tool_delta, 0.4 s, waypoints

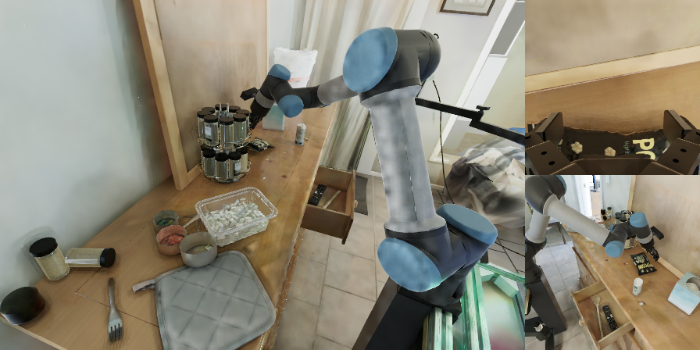R -44 427 1024, -41 88 22, 48 1 88, 85. Camera 806, 3 54 84, 100 -6 0

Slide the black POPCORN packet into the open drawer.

R501495517500500499501
